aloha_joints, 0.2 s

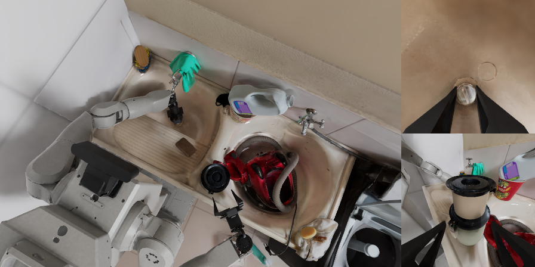R joints 45 -5 -49 130 -22 -9 83, 223 -355 433, 62 75 -23, 77 -64 0, 89. L joints 43 21 -80 -44 -11 -32 64, 519 87 16, -37 -35 -86, -67 74 -1, 37. Camera 202 -247 1549, 20 10 -97, 47 -88 0
[0.759, 0.362, -1.396, -0.769, -0.186, -0.565, 1.122, 0.41, 0.788, -0.088, -0.852, 2.269, -0.381, -0.161, 1.456, 0.99]

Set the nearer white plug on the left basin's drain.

[0.759, 0.362, -1.396, -0.769, -0.186, -0.565, 1.122, 0.65, 0.788, -0.088, -0.852, 2.269, -0.381, -0.161, 1.456, 0.99]
